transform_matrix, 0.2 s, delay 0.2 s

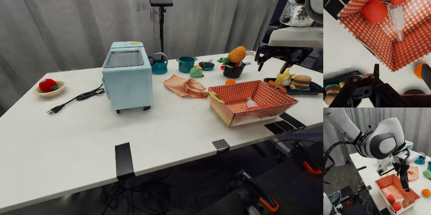R 413 -178 178, 15 -25 -96, 78 62 -4, 66. Camera 141 390 382, 73 -31 -61, -41 -91 -2
matrix: -0.604 0.782 0.153 0.413 0.743 0.622 -0.248 -0.178 -0.289 -0.036 -0.957 0.178; gripper: 0.066

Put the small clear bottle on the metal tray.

matrix: -0.671 0.706 0.226 0.402 0.649 0.707 -0.282 -0.139 -0.358 -0.043 -0.933 0.169
